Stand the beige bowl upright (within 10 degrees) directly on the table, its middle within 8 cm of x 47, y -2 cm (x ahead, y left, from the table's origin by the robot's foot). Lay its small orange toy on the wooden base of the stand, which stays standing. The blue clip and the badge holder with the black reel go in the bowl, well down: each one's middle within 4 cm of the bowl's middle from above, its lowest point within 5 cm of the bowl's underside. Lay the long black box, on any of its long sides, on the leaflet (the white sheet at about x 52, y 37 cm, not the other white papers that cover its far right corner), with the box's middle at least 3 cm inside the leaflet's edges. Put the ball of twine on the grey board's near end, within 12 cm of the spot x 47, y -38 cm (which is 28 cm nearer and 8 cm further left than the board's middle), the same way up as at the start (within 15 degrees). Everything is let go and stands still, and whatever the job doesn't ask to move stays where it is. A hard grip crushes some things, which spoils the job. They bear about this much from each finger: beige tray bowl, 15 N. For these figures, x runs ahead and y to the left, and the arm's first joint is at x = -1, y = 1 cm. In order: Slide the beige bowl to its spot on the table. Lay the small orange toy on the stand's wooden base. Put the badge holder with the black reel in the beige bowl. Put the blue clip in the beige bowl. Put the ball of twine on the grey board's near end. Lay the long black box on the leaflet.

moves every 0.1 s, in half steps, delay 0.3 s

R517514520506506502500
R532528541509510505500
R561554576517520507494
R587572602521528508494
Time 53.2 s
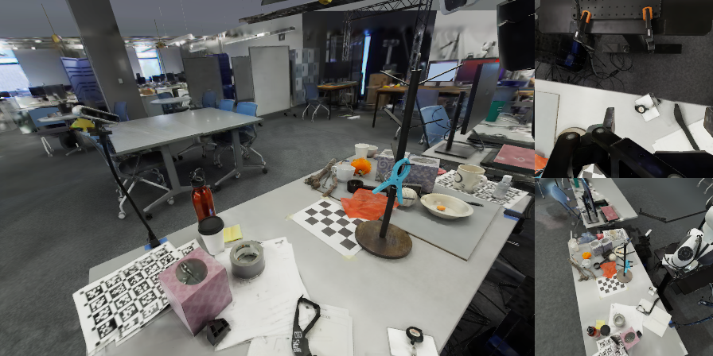C528 R569532291536593492430521432087e650451242

R605586618522534509491
R612592622524538509500
R612594622524538509492
R609596619524538509500
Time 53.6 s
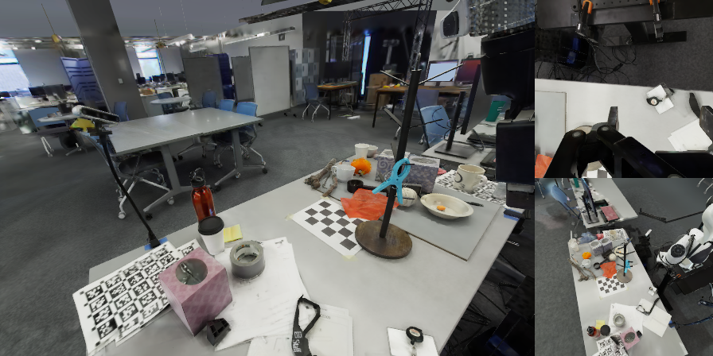C528 R575540302532594494423522440081e651451242

R607594619526538510493
R605594620526538510500
R602596621524538509493
R600598623522538509500
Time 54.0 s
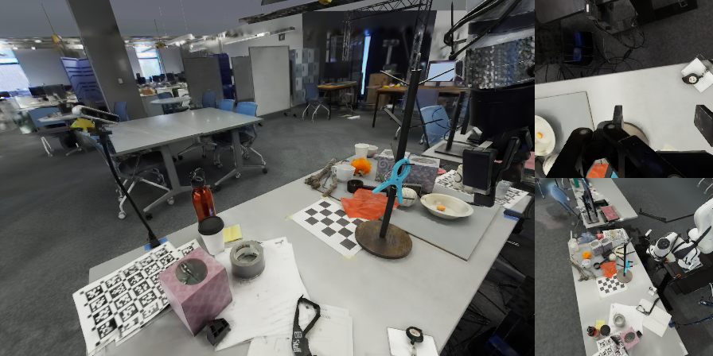C528 R591554322527596498412523458073e654451244

R597598626522538509492
R596600628522538509500
R595600632522538509493
R594600634522538509500
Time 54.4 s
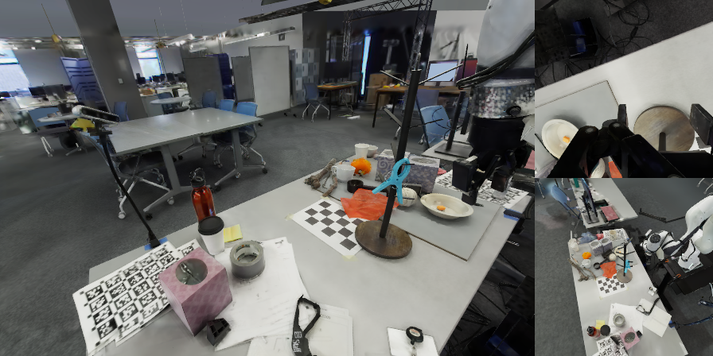C528 R607569340521598505405522479065e654451249

R594600636522538509492
R591600639521538508495
R590598643521538508493
R590600647522538509500
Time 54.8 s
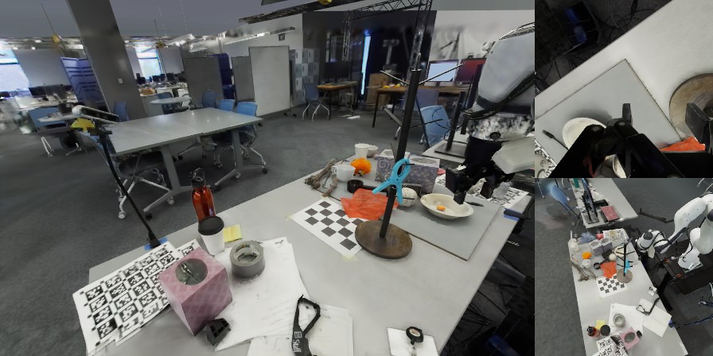C528 R622583359518598513402518500057e652454262

R590602649522538509492
R590604649522538509500
R588604649521538508493
R587602646521536508500
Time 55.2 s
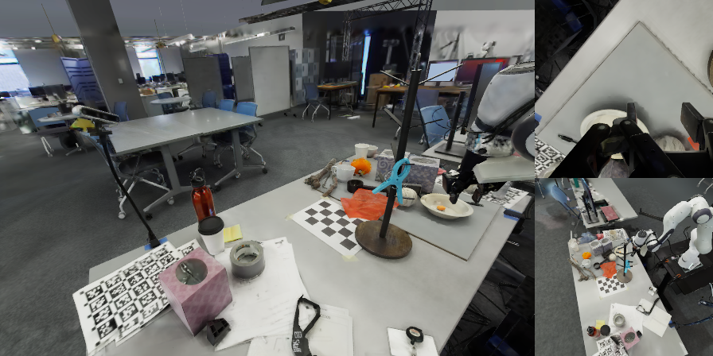C528 R636597378515597520403511521049e650462278

R571586627519532508495
R556572608515526506500
R530542569510516503500
R510516536504508501500
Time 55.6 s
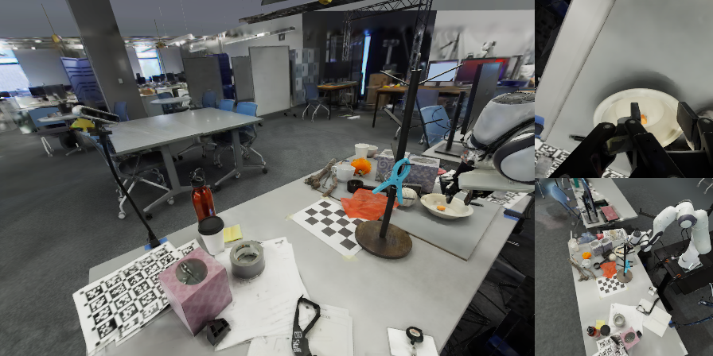C528 R650611396515595527408504539042e650473295

R499500518
R497492510
R498494508
R498496506
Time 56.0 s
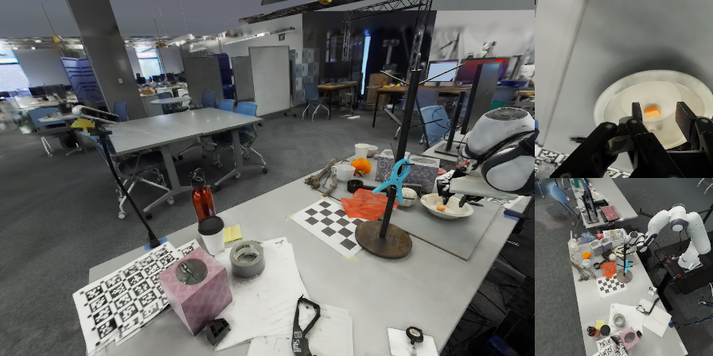C528 R656619405516594529411501546039e650482303

R499496504
R499496504
R497496503
hold
hold
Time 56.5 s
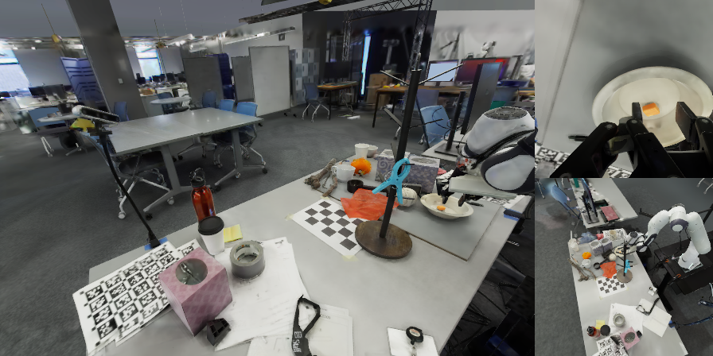C528 R656619406516594530411500546039e650482303

hold
R505500497
R504500499
hold
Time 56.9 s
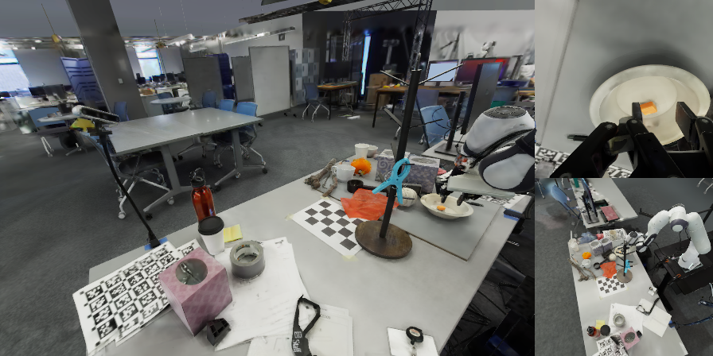C528 R655618406516594530412500547039e650482303

hold
hold
hold
hold
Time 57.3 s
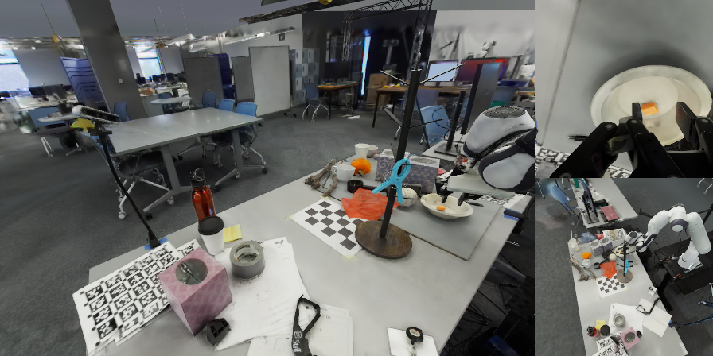C528 R655618406516594529412500547039e650483303

R503524511502500501500
R504548522
R505566526
R504576530
R504568530
R504556528505498504500
R503540526505498504500
R503528524505498504500
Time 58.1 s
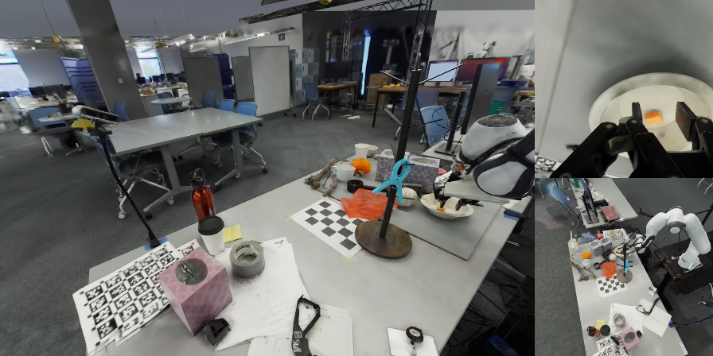C528 R656625407517594528412502547039e649487306

R501518519505498504500
R499514516505498504500
R495504494503500503500
R493496475504500501500
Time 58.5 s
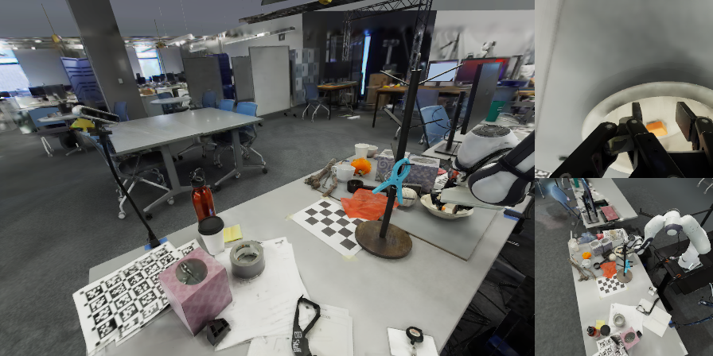C528 R657631409517594528412502547039e649492309

R481494457
R471494442
R454494414499500504500
R443490394498500506500
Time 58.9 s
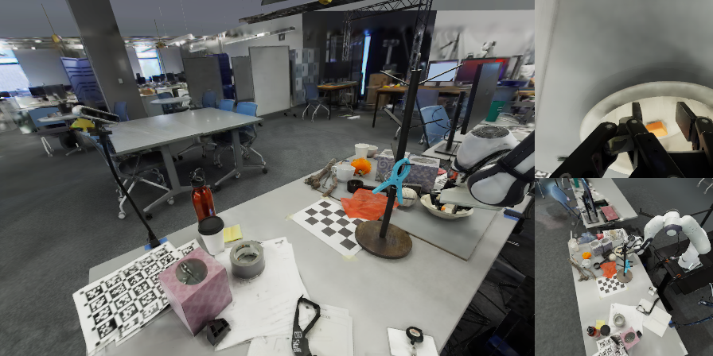C528 R657631409517594529412502547039e648493309

R439488380496500507500
R438486371496500507500
R437484367496502507500
R437484367496502507500
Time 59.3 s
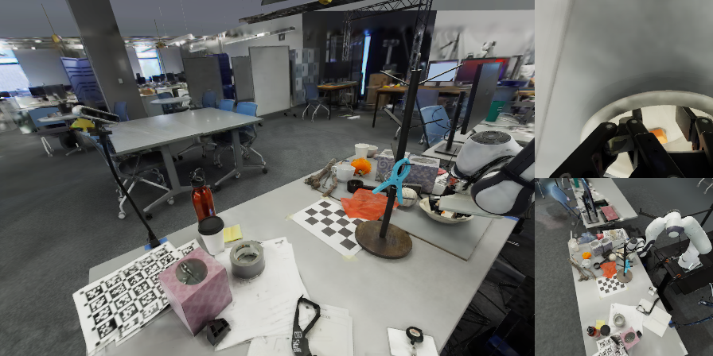C528 R651633401517594528412502547039e643490306

R434484368496502507500
R431484372495502509500
R430486375495502509500
R430486377495502509500
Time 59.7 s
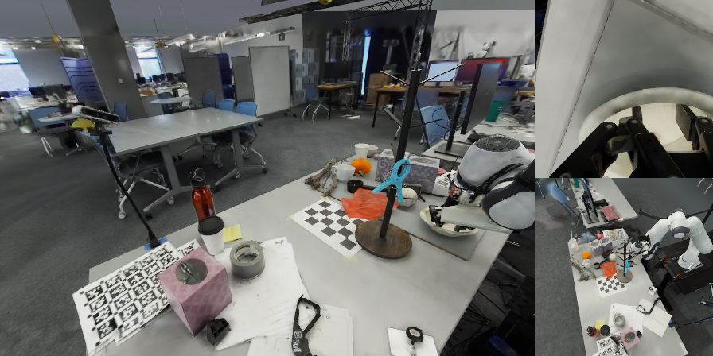C528 R641633385516595526412502548039e636484300

R427486381496502507500
R424486382496502507500
R421486385495502509500
R419486387493502508500
